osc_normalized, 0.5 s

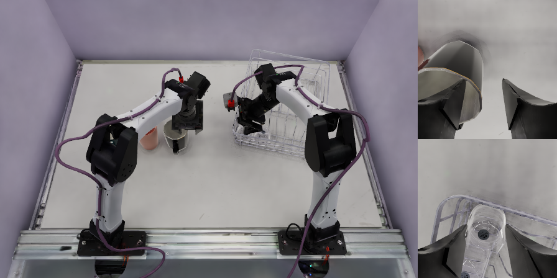R 377 -114 95, -4 58 -81, 100 5 -1, 50. L 360 80 95, 31 1 -95, 0 -100 -1, 49. Camera -165 16 968, 49 -1 -87, 0 -100 1

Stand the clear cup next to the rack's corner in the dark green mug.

[0.009, -0.025, 0.279, -0.002, 0.004, -0.017, 0.83, 0.005, -0.002, 0.338, -0.067, -0.003, 0.009, -0.13]
